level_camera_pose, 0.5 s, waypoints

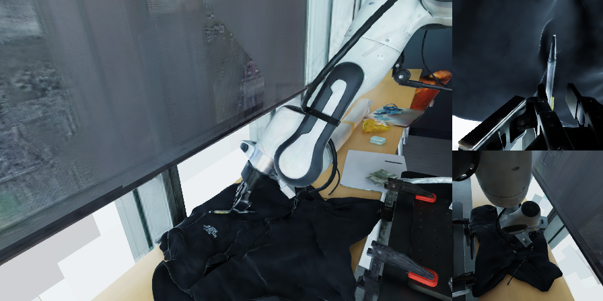R -17 473 612, -50 87 6, -15 -2 -99, 27. Camera 511, -4 41 91, 100 9 0
R496618403450587506485498401027

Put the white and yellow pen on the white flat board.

R495621404451587506488500401018
